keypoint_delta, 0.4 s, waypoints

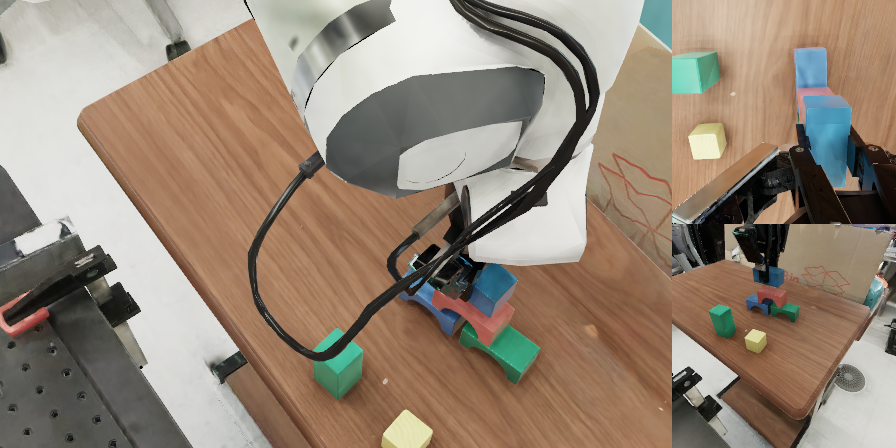R 107 634 332, 0 100 0, 70 0 71, 29. Camera 731, 0 86 51, 100 0 0

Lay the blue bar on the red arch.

R504507497521500519480500480
